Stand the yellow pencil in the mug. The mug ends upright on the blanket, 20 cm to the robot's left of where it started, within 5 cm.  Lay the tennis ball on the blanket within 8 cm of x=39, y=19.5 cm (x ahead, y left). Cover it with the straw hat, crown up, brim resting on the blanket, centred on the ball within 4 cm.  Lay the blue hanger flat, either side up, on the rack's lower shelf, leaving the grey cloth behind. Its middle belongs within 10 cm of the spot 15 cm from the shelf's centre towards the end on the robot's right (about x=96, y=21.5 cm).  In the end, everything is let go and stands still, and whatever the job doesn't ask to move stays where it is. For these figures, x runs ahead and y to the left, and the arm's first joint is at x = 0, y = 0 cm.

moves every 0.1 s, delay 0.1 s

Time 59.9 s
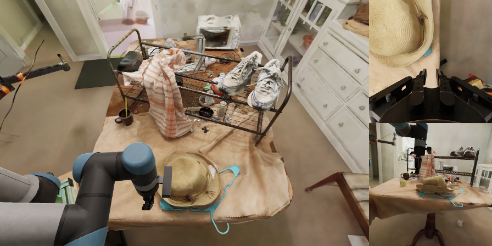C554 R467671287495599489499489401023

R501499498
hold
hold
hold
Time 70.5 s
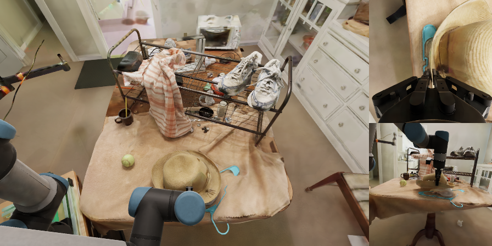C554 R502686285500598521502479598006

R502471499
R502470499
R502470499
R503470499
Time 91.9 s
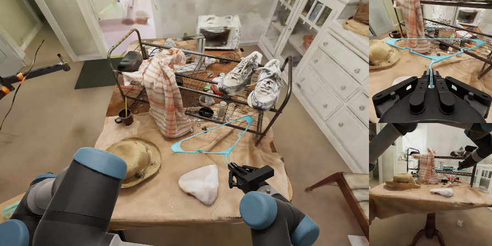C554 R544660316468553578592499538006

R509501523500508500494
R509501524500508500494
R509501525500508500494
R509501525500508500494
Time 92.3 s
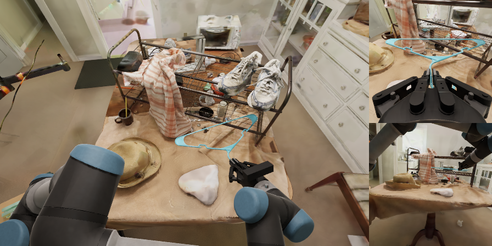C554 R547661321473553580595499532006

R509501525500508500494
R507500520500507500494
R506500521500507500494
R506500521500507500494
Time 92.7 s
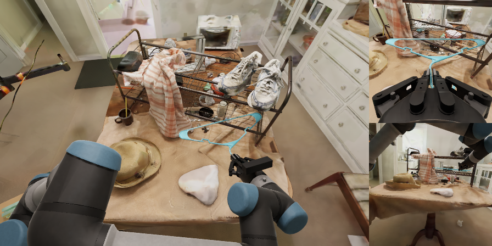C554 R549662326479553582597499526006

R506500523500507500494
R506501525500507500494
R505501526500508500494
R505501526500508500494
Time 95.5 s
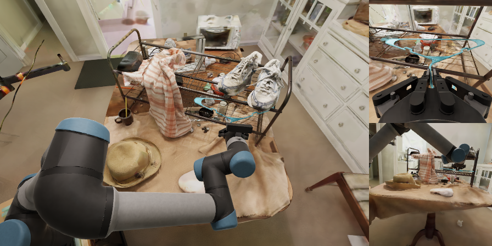C554 R552665364514553583599499485006

R494505522500505500494
R493505521500505500494
R493505521500505500494
R492505522500505501494
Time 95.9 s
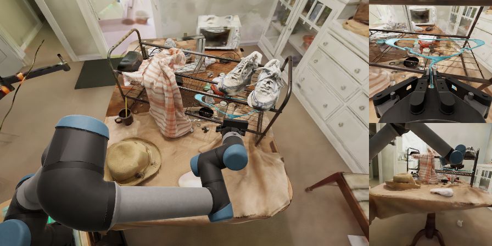C554 R551665369518553583598498480006

R491505523500506501494
R490505524500506501494
R489505525500506501494
R489505525500506501494
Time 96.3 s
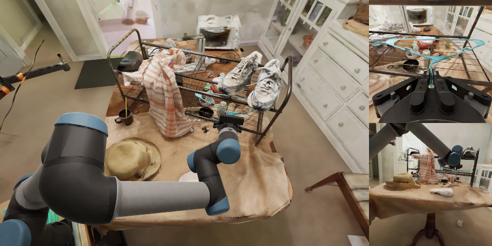C554 R549665374522553582597499475006

R491505521500505500494
R490505520500504500494
R489505520500504500494
R488505521500504501494
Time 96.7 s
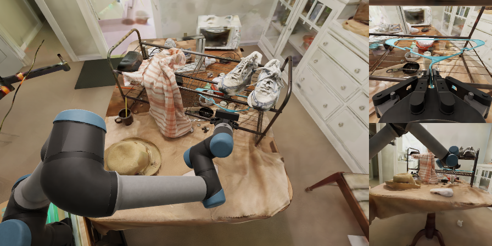C554 R547666379525553581596498471006

R487505522500504501494
R486505522500505501494
R486505522500505501494
R486505522500505501494
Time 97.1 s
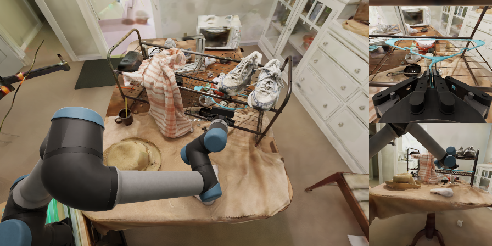C554 R544666384528553580595499468006

R487504520500504500494
R490509515
R493515510
R496516506
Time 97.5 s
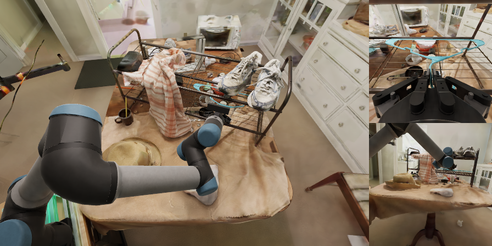C554 R541667388531553579594499465006

R497517504
R498515503
R498512503500500501518
R499509502500500501518
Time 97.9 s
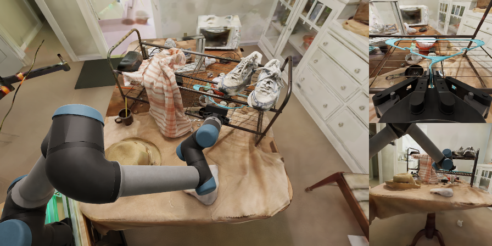C554 R541670388531553579593498464006

R499506502500500501518
R499505502500500501518
R499504502500500501513
R499503502
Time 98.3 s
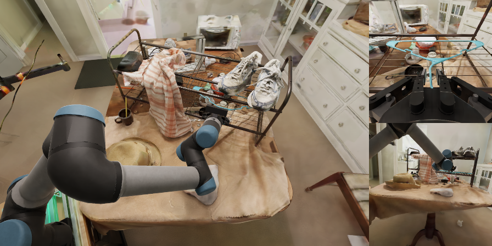C554 R541671388531553579593499464024

R499503502
R499502502
hold
hold
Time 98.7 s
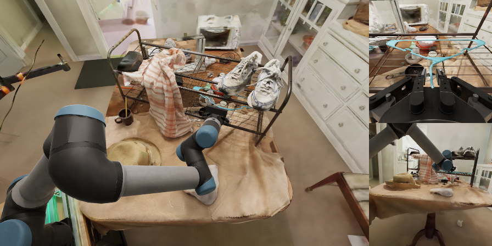C554 R541672389530554579593499464024

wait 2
R499495495
R497492490
R495489485
R494486482
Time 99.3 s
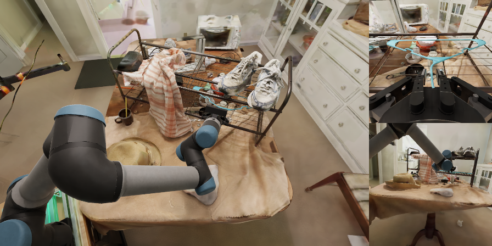C554 R540672388530554579593500464024

R493485480
R493484479
R493484478
R492484478
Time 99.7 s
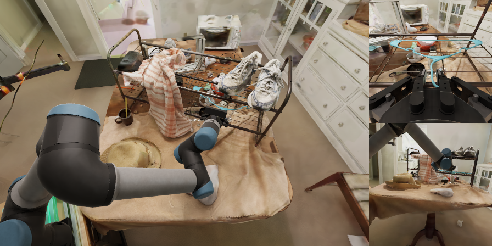C554 R539669384530554579593500464024

R494486482
R494486482500500499540
R494486482500500499540
R493485480500500499540
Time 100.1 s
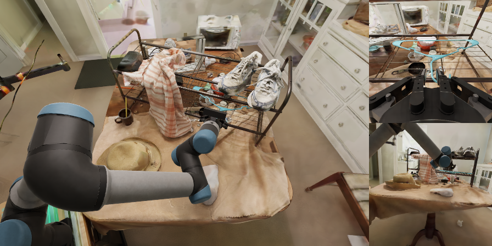C554 R537666380530554579593500464024

R493484479500500499540
R492484479500500499540
R492483478500500500539
R492483478500500500526
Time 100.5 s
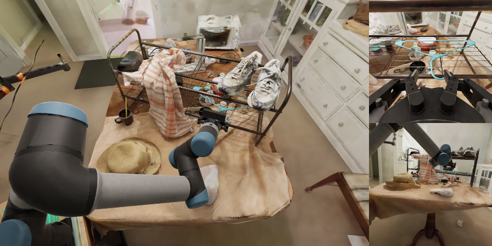C554 R535663375530554579593499465064

R492483478500500500521
R494486482500500500516
R495490487500500499506
R497493491
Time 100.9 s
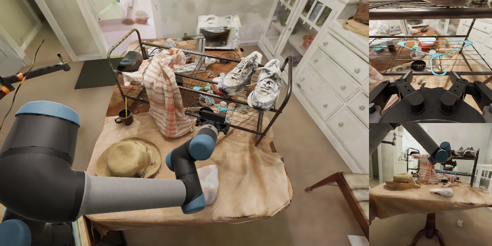C554 R534660371530554579594500465085

R498495495
R499496496
R499496497
R500496498
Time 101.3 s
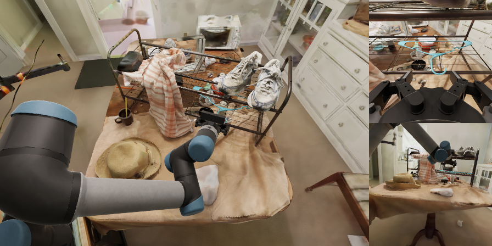C554 R533659370530554579594499465085

R500497499
hold
hold
hold
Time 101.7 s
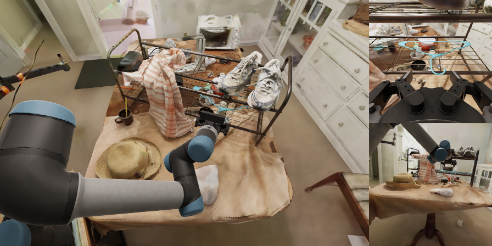C554 R533658370531554579593499465085

hold
hold
hold
hold
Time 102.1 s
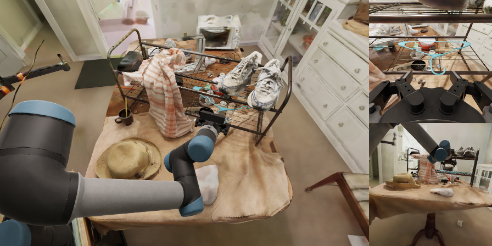C554 R533658370531554579593499465085

hold
hold
hold
hold
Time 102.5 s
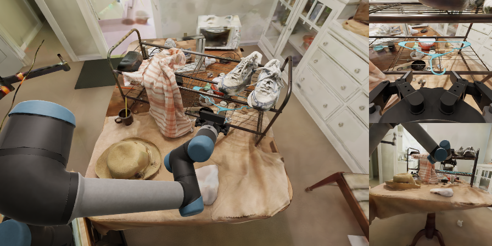C554 R533658370531554579593499465085

hold
hold
hold
hold
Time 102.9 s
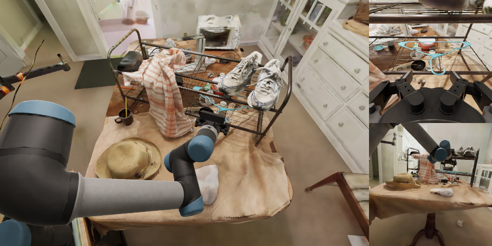C554 R533658370531553579593499465085

done
